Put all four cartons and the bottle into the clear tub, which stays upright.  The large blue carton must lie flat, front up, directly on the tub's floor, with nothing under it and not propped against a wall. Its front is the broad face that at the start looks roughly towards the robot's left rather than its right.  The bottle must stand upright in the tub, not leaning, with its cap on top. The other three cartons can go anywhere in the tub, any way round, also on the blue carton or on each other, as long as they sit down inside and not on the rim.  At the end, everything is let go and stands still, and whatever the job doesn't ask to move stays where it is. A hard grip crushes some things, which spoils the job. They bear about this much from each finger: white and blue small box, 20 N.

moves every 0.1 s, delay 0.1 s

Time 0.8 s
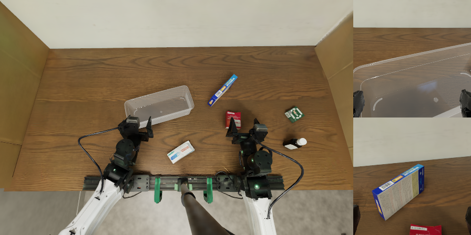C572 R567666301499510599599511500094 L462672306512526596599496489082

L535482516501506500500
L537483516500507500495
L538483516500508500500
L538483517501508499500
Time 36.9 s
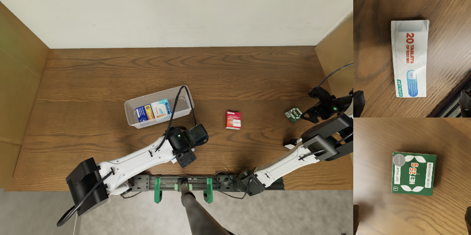C572 R652687316487598516584502555093 L505686270506600504553500415082

L496540499500499500495
L490547496498498503495
L490544496498498503495
L491541496498498503495
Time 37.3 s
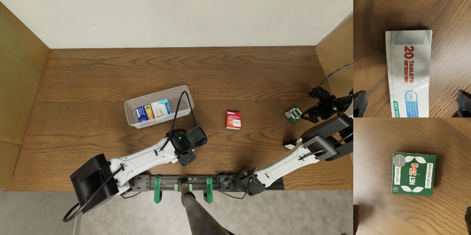C572 R652687316487598516584502555093 L506697271509599506553500415077

L491534496499498503495
L491529496498498503495
L491519496499499502495
L492512496499499502495
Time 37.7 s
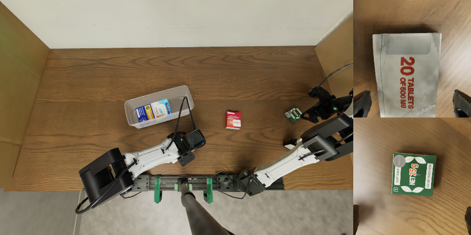C572 R652687317487598516584502555093 L506706271508600505554500416069

L492508497499499502495
L493507497499499502495
L493507497499499502495
L493506497499499501495
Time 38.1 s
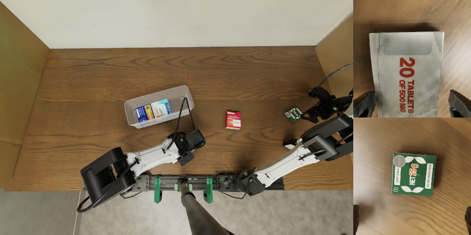C572 R652687317487598516584502555093 L506707271508600505554500416062

L494505497499499501495
L496503498499499501495
L499501500500499500495
L499501500500499500495
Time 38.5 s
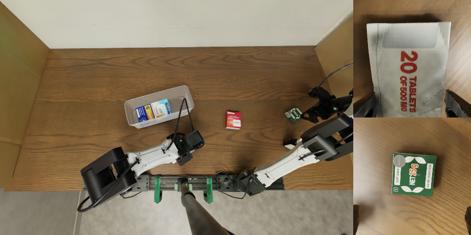C572 R652687317487598516584502555093 L505708270507600504554500416055

L499501500500499500495
hold
hold
hold
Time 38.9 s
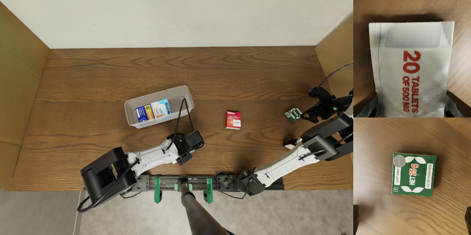C572 R652687317487598516584502555093 L504708270507600504554500416051

L498478502
L497456505500501500500
L498437515501503498500
L506426530505506492500
L501429537505509491500
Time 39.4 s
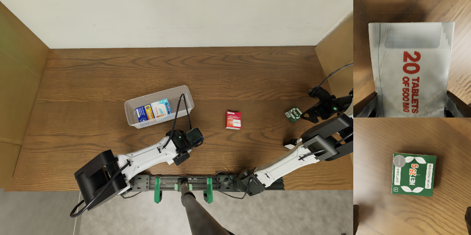C572 R652687317487598516584502555093 L500698270500600501555500417051

L494436537504511493500
L490447538503512494500
L490454538504513494500
L488464537503514495500
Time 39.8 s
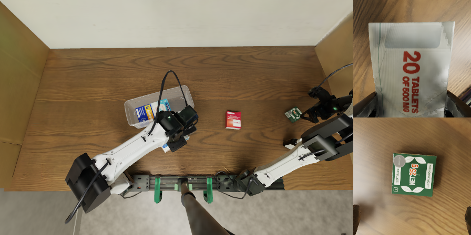C572 R652687317487598516584502555093 L496681282503600501552500415051

L487473536503514496500
L486483536502513497500
L485489535501513498500
L485492535501512498500
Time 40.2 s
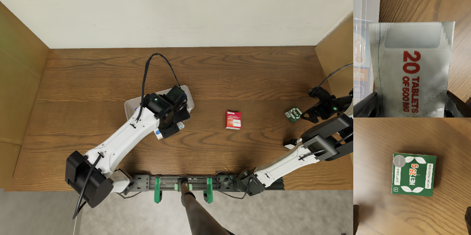C572 R652687317487598516584502555093 L490675294505600503546500411051

L485493536501512497500
L485494535501512497500
L485494535501512497500
L486495533501511498500
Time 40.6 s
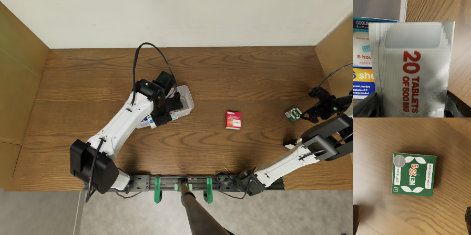C572 R652687317487598516584502555093 L483676305506600502541499409051

L489494529501510498500
L491494525502509498500
L496493516502508497500
L497492514502507497500
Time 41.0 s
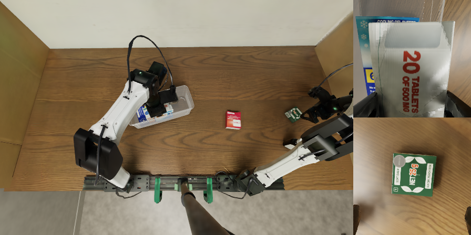C572 R652687317487598516584502555093 L478677313506600501535499407051

L497492514501506497500
L497492516501505498500
L497494514501504498500
L498493512502504498500
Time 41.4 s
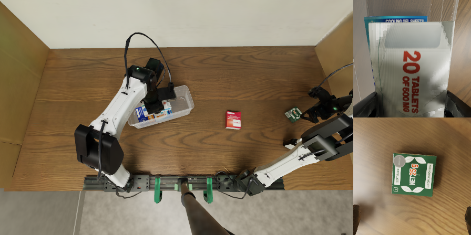C572 R652687317487598516584502555093 L476677316506600500532498405051

L497493512502504498500
L497492513502504498500
L498493512501503498500
L499493508501503498500
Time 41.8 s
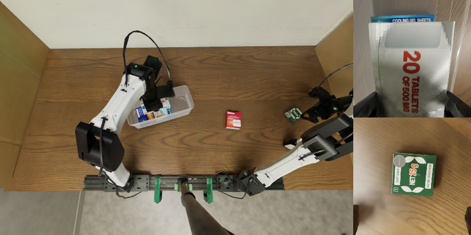C572 R652687317487598516584502555093 L475677319506600501531499405051

L500493506501503498500
L501492505501503498500
L501492505501502498500
L502492505501502497500
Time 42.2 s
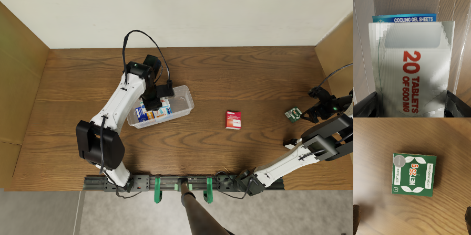C572 R652687317487598516584502555093 L474677320506600500530499405051

L501493505501502497500
L501494504
L501497501
L501499500
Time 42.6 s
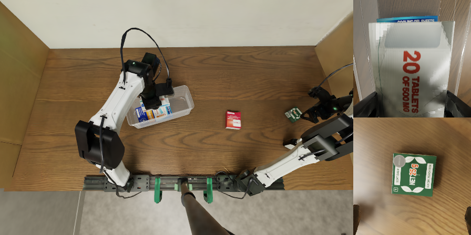C572 R652687317487598516584502555093 L474676321508600501529499404051

L501500500
hold
hold
R499511502500501499500 L498514497499499501500
R497522505501502499500 L497529494497499502500
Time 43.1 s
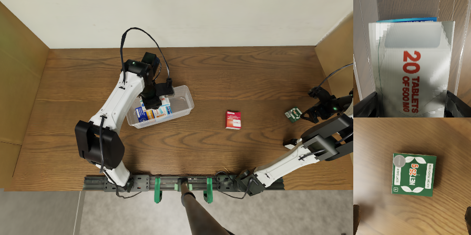C572 R652687317487598516584502555093 L475675321509600501528499404051

R494524504 L495534490495499502500
R491525504499504501500 L495537489495500502500
R493527508500505500500 L496538493498500502500
R491531508500505500495 L496541494
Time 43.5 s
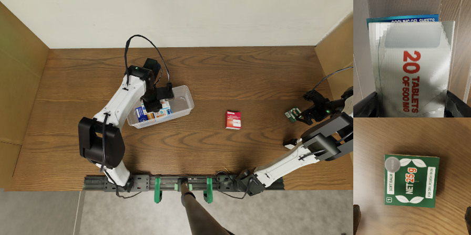C572 R652696317488598517585501553093 L474684320508600500528497404051

R489531508499504501495 L495543492497499502500
R488528507499502502495 L495538492497499503500
R490525506499502501495 L495533492497499503500
R491517503499501501495 L498522499500500502500
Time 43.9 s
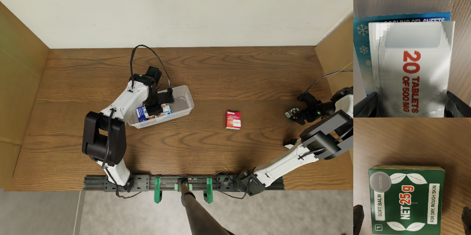C572 R651705319489598518586500550086 L474696320508600499528497404051

R491510502498501502495 L500514505502500501500
R493506502499501501495 L499509503
R494505503499501501495 L498507499
R494504503 L498506497
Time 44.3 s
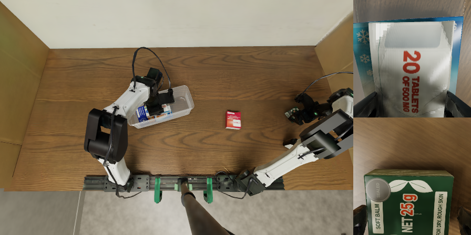C572 R651708319489598518587501550079 L475699322509600501528499404051

R494504503 L497505497
R495504502 L497505496
R496503501 L497504496
R499502500 L498503498
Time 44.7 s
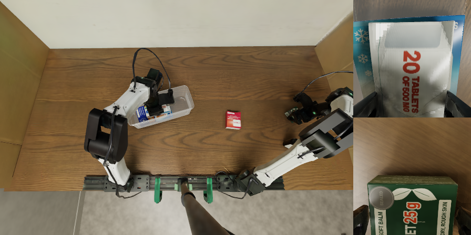C572 R649708320488598517587502549077 L475700322508600501528499404051

L499501499
R500501500500500500495 L500500500500500500516
R500501500500499499495 L500500500500500500515
R500500500500499500495 L501500500500500500508
